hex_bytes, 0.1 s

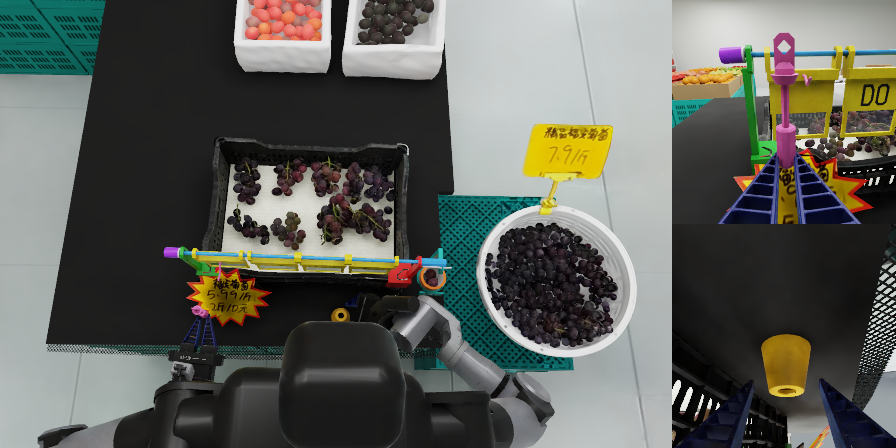R 43 1348 156, -47 87 14, -27 0 -96, 59. L -288 1175 133, 11 -9 99, 99 -1 -11, 15. Camera 1394, 1 96 29, 100 -2 0

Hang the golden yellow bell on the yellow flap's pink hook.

7FF8008268008008006C0800800800800800800FFF
